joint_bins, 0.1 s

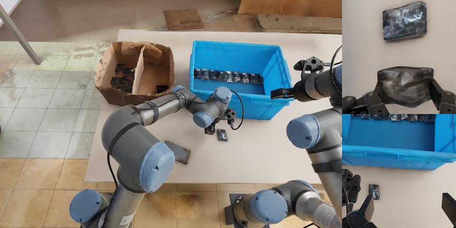R joints -73 -54 -112 -78 83 14, 369 -411 417, 46 1 -89, 1 -100 0, 88. L joints -131 -122 -88 -60 90 55, 411 -188 72, 1 -1 -100, -99 12 -1, 61. Camera -99 43 1022, 53 -2 -85, 0 -100 2

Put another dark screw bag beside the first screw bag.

128 128 128 128 128 128 255 127 124 128 133 128 126 128
